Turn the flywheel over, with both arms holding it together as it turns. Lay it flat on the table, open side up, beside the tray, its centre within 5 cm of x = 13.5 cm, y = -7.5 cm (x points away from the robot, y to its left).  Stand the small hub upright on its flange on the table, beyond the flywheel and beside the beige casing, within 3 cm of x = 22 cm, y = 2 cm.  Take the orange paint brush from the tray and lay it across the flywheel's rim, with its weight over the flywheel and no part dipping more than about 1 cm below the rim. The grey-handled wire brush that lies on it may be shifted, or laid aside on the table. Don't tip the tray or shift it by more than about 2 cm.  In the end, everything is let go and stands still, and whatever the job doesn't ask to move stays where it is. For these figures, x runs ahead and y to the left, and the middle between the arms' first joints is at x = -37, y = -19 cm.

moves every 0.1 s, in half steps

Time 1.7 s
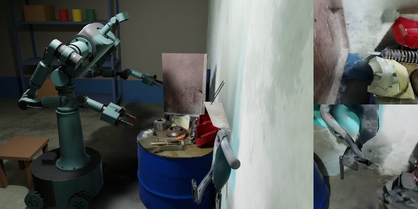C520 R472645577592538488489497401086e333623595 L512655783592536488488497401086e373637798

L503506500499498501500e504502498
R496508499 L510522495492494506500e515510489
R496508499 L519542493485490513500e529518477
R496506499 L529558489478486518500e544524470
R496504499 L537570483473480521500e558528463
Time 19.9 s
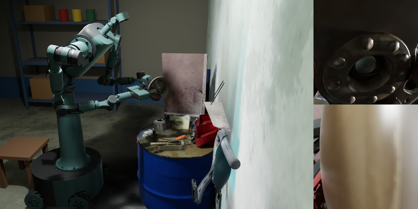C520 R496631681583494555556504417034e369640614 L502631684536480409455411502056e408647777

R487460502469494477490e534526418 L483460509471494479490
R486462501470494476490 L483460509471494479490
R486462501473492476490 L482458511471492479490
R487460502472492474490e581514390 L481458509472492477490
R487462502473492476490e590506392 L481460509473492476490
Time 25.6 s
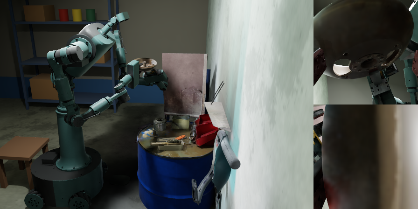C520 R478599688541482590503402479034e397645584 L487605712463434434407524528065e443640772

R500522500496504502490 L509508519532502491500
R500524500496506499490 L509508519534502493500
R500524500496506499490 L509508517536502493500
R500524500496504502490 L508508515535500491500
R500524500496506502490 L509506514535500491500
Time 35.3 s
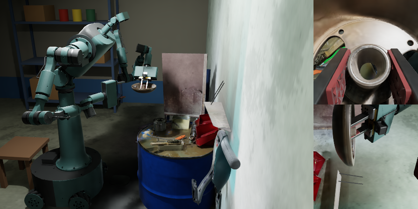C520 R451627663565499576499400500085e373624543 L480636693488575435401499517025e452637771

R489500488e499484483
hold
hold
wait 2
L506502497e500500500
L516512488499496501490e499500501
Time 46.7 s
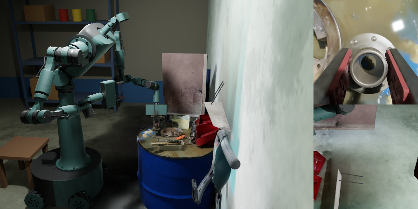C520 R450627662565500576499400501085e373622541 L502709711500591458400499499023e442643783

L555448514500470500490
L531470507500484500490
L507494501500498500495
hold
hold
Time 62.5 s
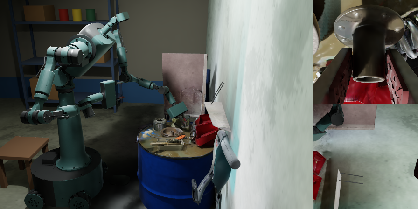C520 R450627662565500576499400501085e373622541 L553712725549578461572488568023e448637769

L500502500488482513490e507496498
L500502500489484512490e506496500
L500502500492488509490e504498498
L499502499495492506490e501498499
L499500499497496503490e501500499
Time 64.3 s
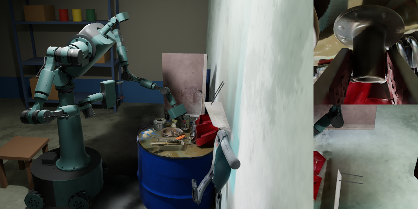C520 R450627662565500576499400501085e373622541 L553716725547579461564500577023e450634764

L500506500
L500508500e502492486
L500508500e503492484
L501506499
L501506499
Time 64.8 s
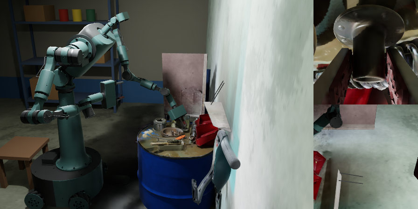C520 R450627662565500576499400501085e373622541 L553718725547579461564500577023e451633763

L500506500
hold
L500504500
L500506500
L500508500
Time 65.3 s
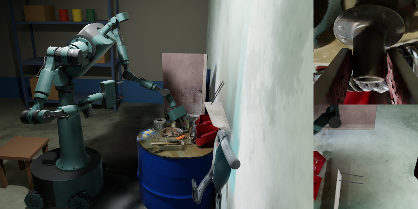C520 R450627662565500576499400501085e373622541 L553719725547579461563500577023e452633763

L500508500
L500506500
L501506499
L501506499
L501506501
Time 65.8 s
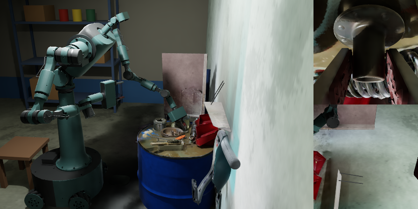C520 R450627662565500576499400501085e373622541 L553721725547579461563500577023e453633764

L500506500
L500506500
L500508500
L500508500
L501506499
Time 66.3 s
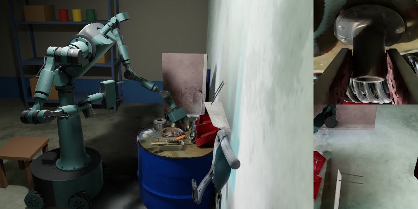C520 R450627662565500576499400501085e373622541 L554723725548579461563500577023e455632764

L500500500
L500500500
L499504499
hold
hold
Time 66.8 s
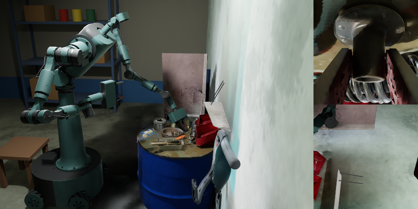C520 R450627662565500576499400501085e373622541 L554723725548579461563499577023e455632764

hold
L499502501500500500523
L499500501500500500523
L499500499500500500515
hold
hold
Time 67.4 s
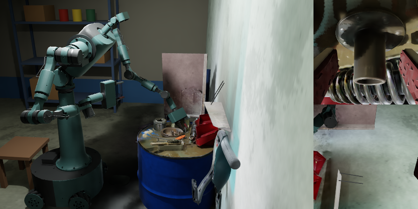C520 R450627662565500576499400501085e373622541 L553723725548579461563500577045e454632764

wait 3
L500486500
L500472500
L494450495503504500500
L490428491506508497500
L484438485510516492500
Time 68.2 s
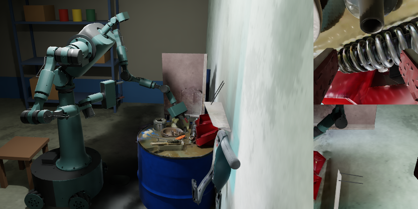C520 R450627662565500576499400501085e373622541 L553710724548579461567496574045e448634761

L486446482514524488500
L491472489508514494500
L494498497
hold
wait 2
L503498497503504497500e500500503
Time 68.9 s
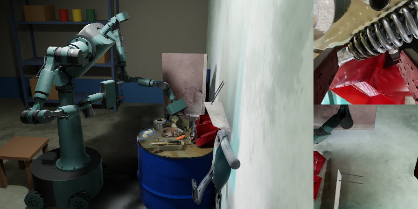C520 R450627662565500576499400501085e373622541 L551705721548579461573489567045e445635760

L509492490509516490500e506502508
L513484480520530481500e511502515
L517478469530542473500e514504521
L516476458538554467500e518502525
L512476451542562463500e521502527
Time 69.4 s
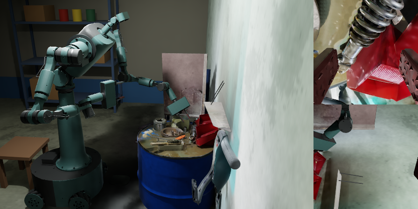C520 R450627662565500576499400501085e373622541 L554700713551577463586457528045e449636764

L503480440546570458500e521502530
L490488437550574456500e521500530
L477494436552576458500e521500530
L466504437550576459500e520498529
L458514443548574459500e518498527
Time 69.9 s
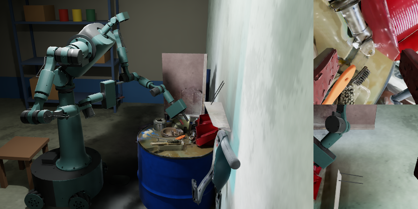C520 R450627662565500576499400501085e373622541 L549699696554574460552433447045e454636772

L449520452544568464500e514498526
L449524461538560470500e514498521
L455526472531550474500e509498517
L464522483523536483500e508498512
L478512491514520491500e505498507
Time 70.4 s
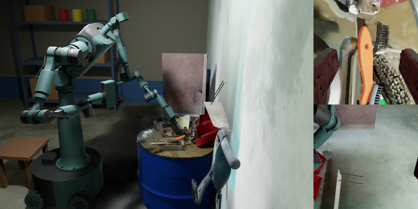C520 R450627662565500576499400501085e373622541 L538704688552574457504448415045e457635777

L493504496504508496500e501500501
hold
hold
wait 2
L506500500e501498496
L520504499499494499500e506494487
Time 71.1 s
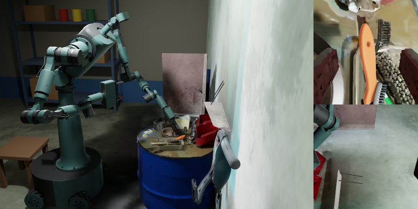C520 R450627662565500576499400501085e373622541 L538705688553574457502449414045e458635776

L537508498498490496500e512488475
L545508495498490493500e515482465
L548508492495488493500e519476458
L542512487496490496500e522472452
L530518484e522466449
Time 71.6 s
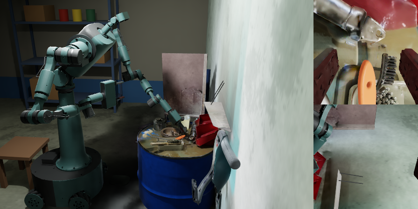C520 R450627662565500576499400501085e373622541 L549709687560570461508446416045e462629766

L516522482499498501500e519466450
L502520480496498504500e516466452
L488526484499502507500e514468458
L482522484500504508500e511470464
L482518490500502508500e509476473
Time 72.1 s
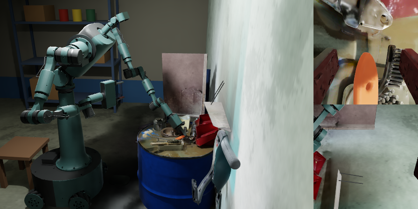C520 R450627662565500576499400501085e373622541 L548716683555573460512445417045e466621755

L488510492e503486484
L496504496e500496494
hold
hold
hold
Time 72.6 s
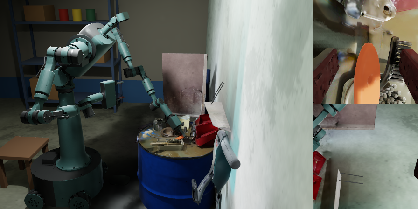C520 R450627662565500576499400501085e373622541 L547717682555574460513445417045e467619753

hold
hold
L500500500500500500460
L500500500500502500460
L500500500500502500471
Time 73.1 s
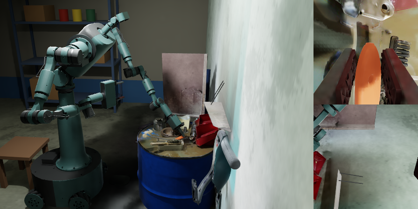C520 R450627662565500576499400501085e373622541 L547717682554573459512445417018e467620754

L500500500500500500483
L500500500500500500484
L500500500500500500484
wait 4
L500492500501500496490
L500482503504500490490
L496476504504498487490e464550537
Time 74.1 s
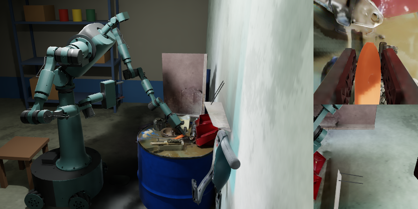C520 R450627662565500576499400501085e373622541 L547713682558571461508446416018e464624758

L495476509506498481490
L495472506509498478490
L499466507509500478490
L500468506506500481490
L505470507506500481490e469520504
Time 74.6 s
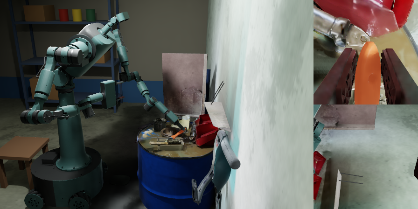C520 R450627662565500576499400501085e373622541 L548704684572561466499452412018e457632763

L512472508504500487490e475514501
L516476512503500494490
L522478512
L525482512
L527480511499498501490
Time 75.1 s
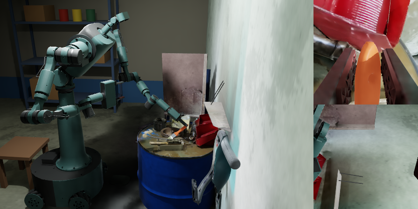C520 R450627662565500576499400501085e373622541 L552698686574558466496453412018e456633765

L530478511497498506490
L533474511498500509490
L535472512496500510490e517488502
L532474513494500513490e518486501
L529474510494498516490
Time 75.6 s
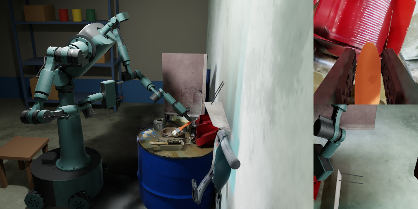C520 R450627662565500576499400501085e373622541 L561692689568564464502450413018e461630766

L516484506496498510490
L506496503
hold
hold
hold
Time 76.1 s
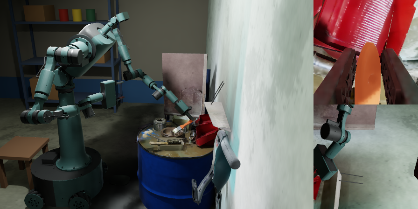C520 R450627662565500576499400501085e373622541 L563690690567565464503450414018e464628767

hold
L499504507e502500504
L498516523502498507490e504502514
L497532545504496514490e508500521
L490544561504494520490e509502532
L485552573505494524490e512500538
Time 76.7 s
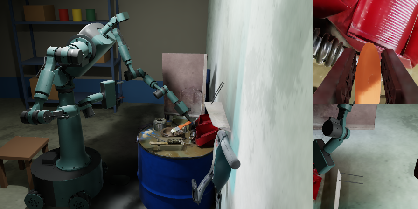C520 R450627662565500576499400501085e373622541 L561698700559574468511452413018e465629773

L477556579506496527490e512500543
L468552577504498528490e512498546
L462548571502498531490e512496546
L459540563500500530490e512494543
L459530552500502527490e509494541
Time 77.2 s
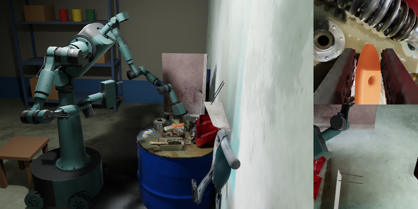C520 R450627662565500576499400501085e373622541 L551710718537588470524459412018e468628784

L461522540498502523490e507494534
L469514528498502517490e506496527
L482508516499500510490e502498515
L495502506e500500506
hold
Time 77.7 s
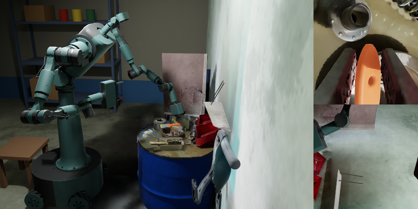C520 R450627662565500576499400501085e373622541 L546713724528591468527461412017e469627789

hold
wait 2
L500506500
L500510500
L500510500
L501510499
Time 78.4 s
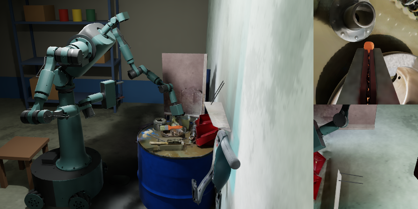C520 R450627662565500576499400501085e373622541 L546715724528591468527461412000e469627788

L500510500e485512481
L500508500e483514480
L497508497
L497508500
L497508500
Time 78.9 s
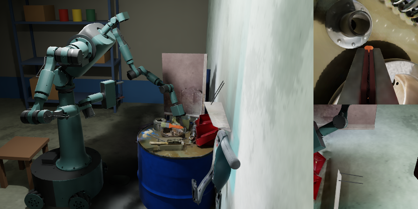C520 R450627662565500576499400501085e373622541 L547715723529590468527460412000e467629785

L500500500
L500500500
L497504500
hold
L497502500
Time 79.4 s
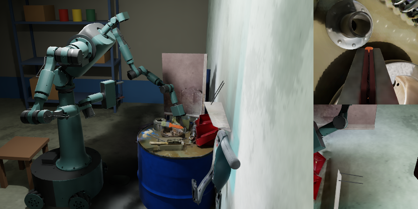C520 R450627662565500576499400501085e373622541 L548715724529590468527460412000e468628785

L497502500500500500536
L497502500500500500536
L497502500500500500524
L500500500500500500506
hold
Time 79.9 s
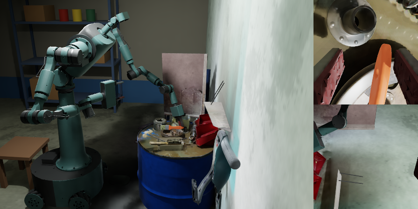C520 R450627662565500576499400501085e373622541 L547716724528591468527461412036e467629785

hold
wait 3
L499486501
L499470501
L493446507
L489426515
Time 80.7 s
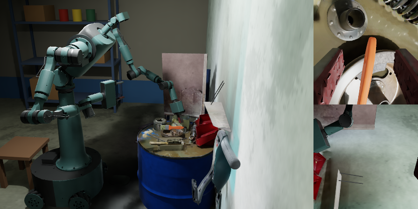C520 R450627662565500576499400501085e373622541 L545707724528591468527461412036e466630790

L480426525e473520530
L476424530e469522526
L470430533
L469432540
L472448537
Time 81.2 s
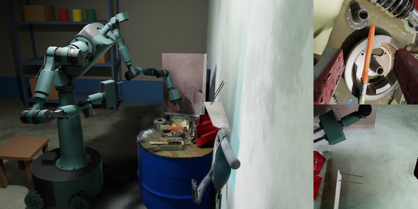C520 R450627662565500576499400501085e373622541 L539687733528590468526461412036e461633799

L476462530
L485480516e483510504
L496498504e490508491
hold
hold
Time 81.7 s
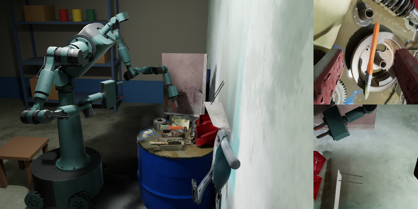C520 R450627662565500576499400501085e373622541 L536684736528591468527461412036e458634802

hold
hold
hold
hold
hold
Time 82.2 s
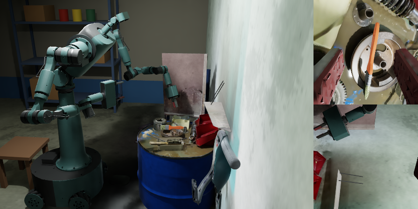C520 R450627662565500576499400501085e373622541 L536684736528591468527461412036e458634802

hold
hold
hold
hold
hold
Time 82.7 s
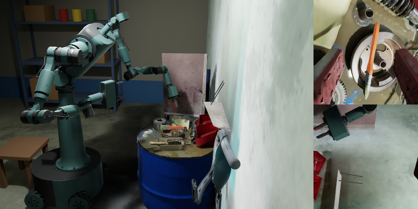C520 R450627662565500576499400501085e373622541 L536684736528591468527461412036e458634802

done
